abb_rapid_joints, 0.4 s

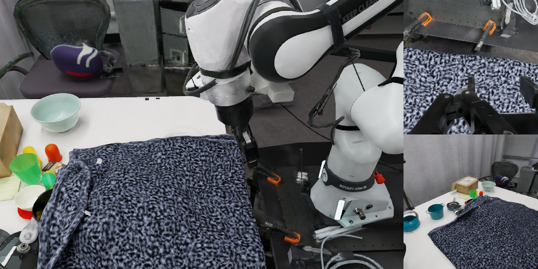R joints 7 -32 3 -150 6 102 -2, 283 72 264, -29 3 -96, -17 98 8, 59. Camera 402 586 779, -2 -75 -66, -100 3 0
MoveAbsJ [6.7,-32.3,3.3,-149.5,5.6,101.6,-2.1], vmax, fine, tool0;
g_MoveTo 59.5;

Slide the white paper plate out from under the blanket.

MoveAbsJ [2.7,-28.1,-3.4,-149.6,2.4,106.2,-11.2], vmax, fine, tool0;
g_MoveTo 44.0;
